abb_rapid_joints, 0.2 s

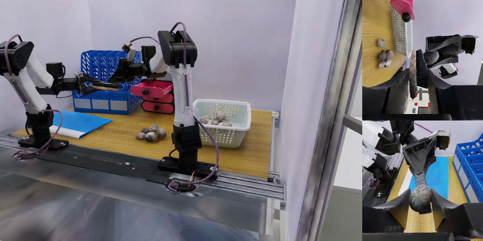R joints 43 101 66 30 -54 1, 255 118 237, -12 99 -6, 99 11 -10, 38. L joints 13 64 14 46 68 -87, 246 190 204, 58 -82 -3, 2 -2 100, 33. Camera -763 -522 493, 89 28 -36, 31 -95 0
T_ROB_R: MoveAbsJ [42.7,101.2,65.6,29.6,-53.8,0.6], vmax, fine, tool0;
T_ROB_R: g_MoveTo 37.9;
T_ROB_L: MoveAbsJ [13.2,64.1,14.4,46.3,68.0,-87.2], vmax, fine, tool0;
T_ROB_L: g_MoveTo 33.0;

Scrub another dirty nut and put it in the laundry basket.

T_ROB_R: MoveAbsJ [44.8,102.4,68.1,35.5,-51.8,1.8], vmax, fine, tool0;
T_ROB_R: g_MoveTo 0.0;
T_ROB_L: MoveAbsJ [12.9,63.5,14.2,46.0,67.9,-87.4], vmax, fine, tool0;
T_ROB_L: g_MoveTo 0.0;
